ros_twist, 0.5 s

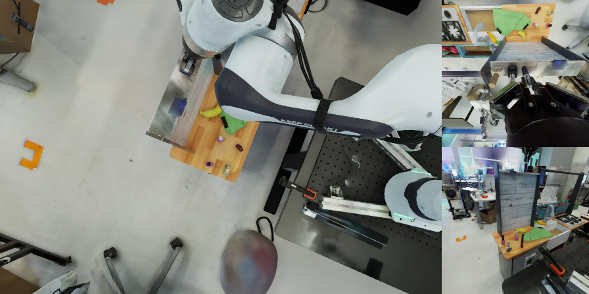R 756 -39 538, 29 1 -96, -5 100 0, 16. Camera 584 162 1259, 2 -5 -100, -91 -42 0

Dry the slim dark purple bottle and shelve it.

twist: {linear: {x: -0.001, y: 0.001, z: 0.000}, angular: {x: 0.00, y: 0.00, z: 0.00}}
gripper: {position: 0.000}
